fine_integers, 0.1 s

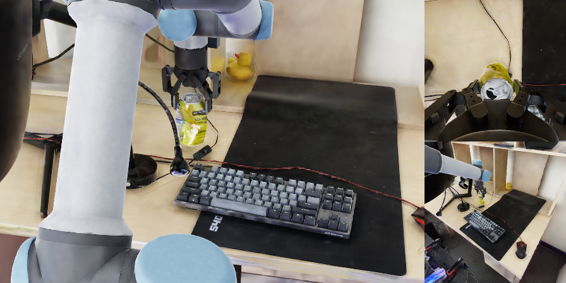R 698 135 116, -1 0 -100, -14 -99 0, 68. Camera -483 -107 712, 86 14 -50, 16 -99 0
69800,13525,11600,31317,-2219,-211,6836

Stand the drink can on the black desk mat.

69970,13557,13615,31322,-2221,-44,6800
